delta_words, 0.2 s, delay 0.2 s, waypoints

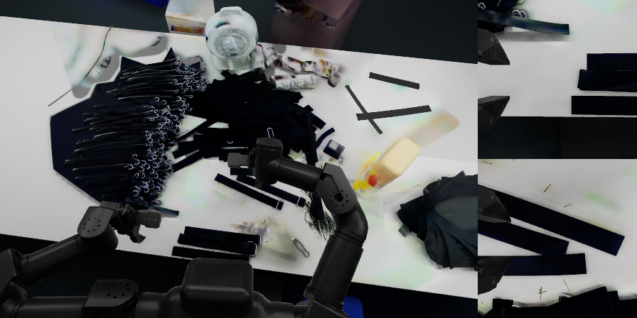R 88 1188 417, 0 100 0, 8 0 100, 47. L -354 1156 194, 1 100 0, -14 0 -99, 42. Camera 1267, 1 92 39, 100 -1 0

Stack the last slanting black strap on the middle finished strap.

R right 17 up 2 away 25 tipaway 0 open 1 L right 1 down 1 tipaway 0 close 1
